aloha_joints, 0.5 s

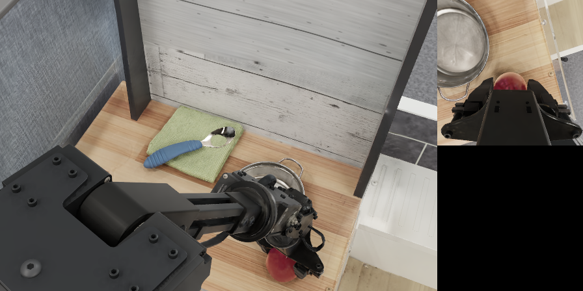R joints -17 7 43 1 25 0, 263 -82 37, 21 -9 -97, -31 -95 2, 39. Camera -20 -119 625, 55 24 -80, 40 -92 0
[-0.290, 0.127, 0.747, 0.012, 0.438, -0.005, 0.77]

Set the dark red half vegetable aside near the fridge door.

[-0.299, 0.155, 0.778, 0.032, 0.386, -0.023, 1.00]
